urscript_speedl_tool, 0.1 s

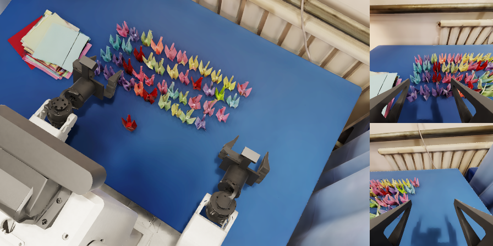R 184 1088 227, 47 36 81, 86 3 -51, 89. L -235 1101 477, 48 37 79, 85 1 -52, 89. Camera 1233, 0 96 26, 100 0 0

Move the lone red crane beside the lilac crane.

speedl(in_tool([0.008, -0.030, 0.009, 0.09, 0.01, -0.04]), a=5) # right
rq_move(2) # right
speedl(in_tool([0.000, 0.000, 0.000, 0.00, 0.00, 0.00]), a=5) # left
rq_move(3) # left
